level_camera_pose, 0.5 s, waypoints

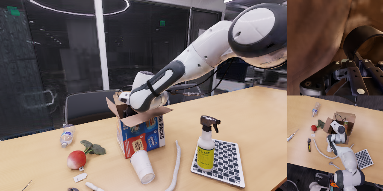R -100 407 695, -32 93 19, 55 35 -76, 9. Camera 512, 0 30 95, 100 2 0
R475602424468593519555535424009

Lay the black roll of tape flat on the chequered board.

R482555421486599508550514415000
